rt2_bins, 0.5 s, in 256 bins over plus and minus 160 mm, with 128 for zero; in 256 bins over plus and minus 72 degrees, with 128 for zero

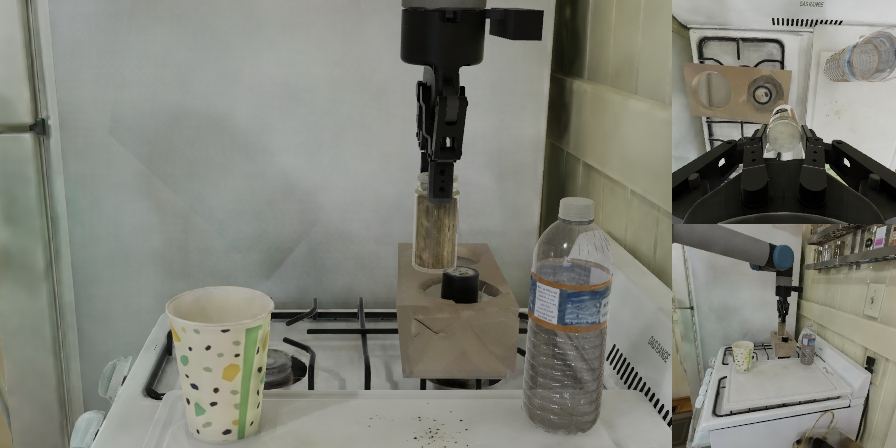R 614 159 256, -1 0 -100, -18 -98 0, 40. Camera 347 -569 429, 22 94 -27, 97 -23 0

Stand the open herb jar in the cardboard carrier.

0 161 195 127 128 128 123 255
